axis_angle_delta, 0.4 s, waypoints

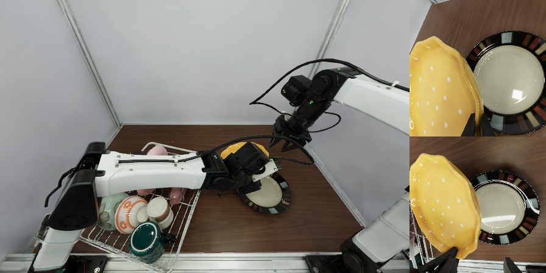R 294 -249 225, 10 25 -96, -22 -94 -26, 43. L 232 -160 148, 52 -56 -65, -85 -28 -44, 5. Camera -87 6 582, 77 0 -63, 0 -100 0

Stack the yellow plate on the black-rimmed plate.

right position: -1.1 1.3 -1.1; rotation: -0.01 -0.09 -1.00 9.4; gripper: 4.4
left position: -0.1 0.0 0.2; rotation: 0.46 0.87 -0.17 0.1; gripper: 0.0
